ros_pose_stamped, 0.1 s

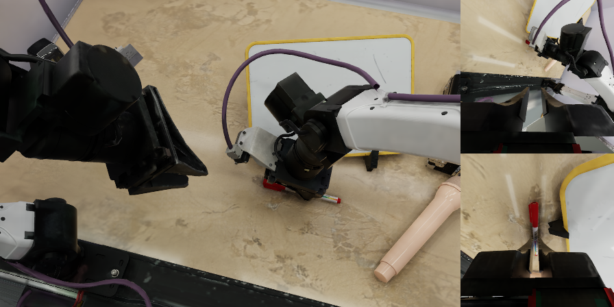R 225 -45 15, 7 17 -98, 100 -3 7, 9. L 100 117 231, 50 -47 -73, 33 -68 66, 29. Camera -137 4 696, 50 12 -86, 25 -97 1
right_pose: {position: {x: 0.2251, y: -0.0449, z: 0.0151}, orientation: {x: -0.712, y: -0.696, z: -0.086, w: 0.037}}
right_gripper: {position: 0.0093}
left_pose: {position: {x: 0.1001, y: 0.1172, z: 0.2307}, orientation: {x: 0.896, y: 0.249, z: 0.189, w: 0.317}}
left_gripper: {position: 0.0288}

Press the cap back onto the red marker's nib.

right_pose: {position: {x: 0.2213, y: -0.0503, z: 0.0184}, orientation: {x: -0.713, y: -0.697, z: -0.072, w: 0.035}}
right_gripper: {position: 0.0256}
left_gripper: {position: 0.0298}
